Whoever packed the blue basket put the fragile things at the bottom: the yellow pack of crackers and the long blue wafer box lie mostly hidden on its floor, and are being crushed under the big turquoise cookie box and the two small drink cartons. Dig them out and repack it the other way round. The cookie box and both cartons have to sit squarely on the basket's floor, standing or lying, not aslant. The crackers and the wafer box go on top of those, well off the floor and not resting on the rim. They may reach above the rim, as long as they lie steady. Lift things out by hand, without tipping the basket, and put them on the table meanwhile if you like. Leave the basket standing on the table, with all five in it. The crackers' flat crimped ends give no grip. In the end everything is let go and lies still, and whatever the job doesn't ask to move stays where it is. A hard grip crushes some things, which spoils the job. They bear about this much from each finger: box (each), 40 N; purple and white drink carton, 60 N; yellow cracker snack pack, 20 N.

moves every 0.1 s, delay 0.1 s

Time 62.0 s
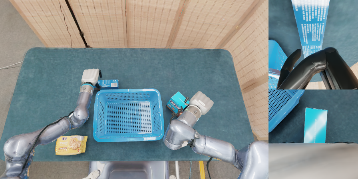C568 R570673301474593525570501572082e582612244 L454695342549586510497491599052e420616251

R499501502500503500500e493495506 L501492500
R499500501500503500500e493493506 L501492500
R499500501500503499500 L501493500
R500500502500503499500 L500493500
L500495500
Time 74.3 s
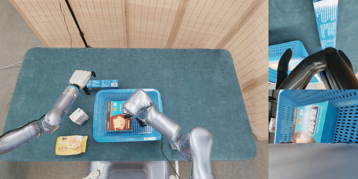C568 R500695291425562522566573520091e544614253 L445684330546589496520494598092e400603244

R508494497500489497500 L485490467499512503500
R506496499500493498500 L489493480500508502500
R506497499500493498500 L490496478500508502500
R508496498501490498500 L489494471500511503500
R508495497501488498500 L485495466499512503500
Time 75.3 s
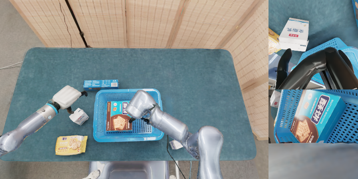C568 R506690287427568494559568544091e549611254 L433680302532593481555498583092e380603215

R512492496501483496500 L488509468501517504500
R509495498501490497500 L492507480500510501500e505528476
R509496498502490498500 L497502493e503513490
R511494496502484497500
R513493496502482496500
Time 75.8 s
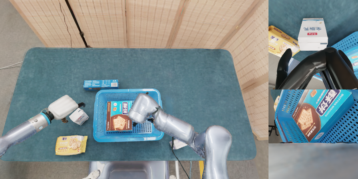C568 R510688285434572477549564559091e553609255 L430682292525594477569499572092e380615202

R513493496502483496500
R513493495503483497500
R514493496503482497500
R514494495503482497500
R514494496504482497500
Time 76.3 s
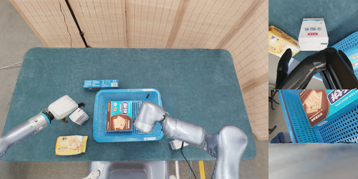C568 R516684282449576460530559575091e561606254 L430682292525594477569500572092e380615202

R514495495504482497500
R514495495504482498500
R514495495503482498500
R515495496504483498500
R515495495504482498500
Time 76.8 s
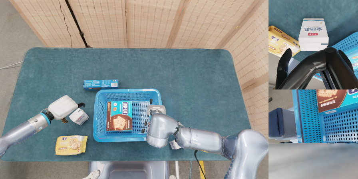C568 R523681279468581451505553585092e571603252 L430682292525594477569500572092e380615202

R515495494504482498500
R515495495505483499500
R515496494505482499500
R515497494504482499500
R515497494504483500500
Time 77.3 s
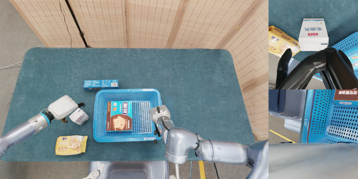C568 R530679276488586450477547585092e583599246 L430682292525594477569500572092e380615202

R515496494504483500500
R516497493504482500500
R515497493505482501500
R515497492505483501500
R515498492504483501500
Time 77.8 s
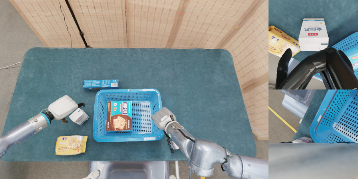C568 R537677272505590456449540576092e597595234 L430682292525594477569500572092e380615202

R515498492504483502500
R515498491504483503500
R514499490503483502500
R514500490503484503500
R514499491504484503500
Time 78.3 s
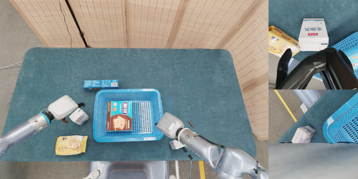C568 R544676269517593468425533557092e606585219 L430682292525594477569500572092e380615202

R514499490504484503500
R513499491503483504500e479454508
R513499493504482504500
R512500492505480502500
R510503490504481503500
